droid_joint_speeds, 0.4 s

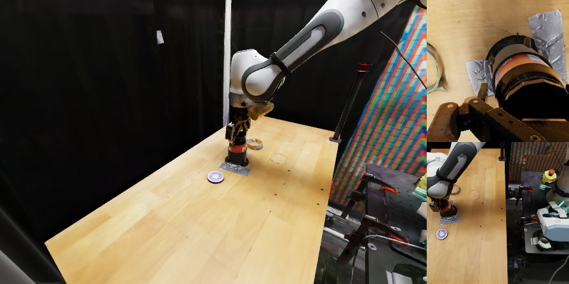R joints 10 38 -1 -96 1 134 8, 669 113 89, 0 0 -100, 0 100 0, 88. Camera 347 663 460, 55 -67 -50, -77 -64 0

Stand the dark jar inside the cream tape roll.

[0.00, 0.00, 0.00, 0.00, 0.00, 0.00, 0.00, 0.00]
